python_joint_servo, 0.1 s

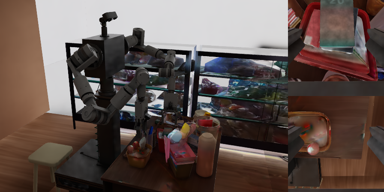R joints 129 -52 -81 -99 52 138 27, 398 -471 257, 0 2 -100, 1 -100 -2, 74. L joints 8 95 4 -57 -86 43 -4, 469 -153 180, 9 -50 -86, -97 -23 3, 73. Camera 849 -1678 947, -32 88 -34, 94 34 0
right.servo_j([2.260, -0.902, -1.421, -1.730, 0.914, 2.410, 0.474])
right.gripper.move(0.074)
left.servo_j([0.146, 1.665, 0.078, -0.992, -1.498, 0.755, -0.076])
left.gripper.move(0.073)

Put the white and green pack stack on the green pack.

left.servo_j([0.116, 1.738, 0.125, -0.915, -1.512, 0.699, -0.087])
left.gripper.move(0.074)
